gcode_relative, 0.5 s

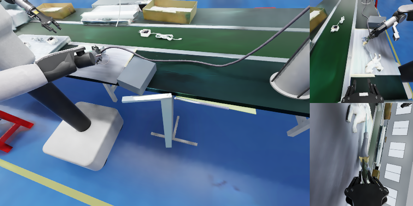R 287 -254 55, 83 37 -42, 38 19 91, 20. L 360 71 149, 1 -65 -76, -100 -3 1, 39. Camera -313 -843 506, 54 25 -80, 29 -95 -10

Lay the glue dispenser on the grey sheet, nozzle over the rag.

T1 G91 G1 X-0.3 Y0.1 Z0.4 A0.0 B0.0 C0.0 S0.0
T2 G91 G1 X0.0 Y-0.3 Z-0.2 A0.0 B0.0 C0.0 S39.3
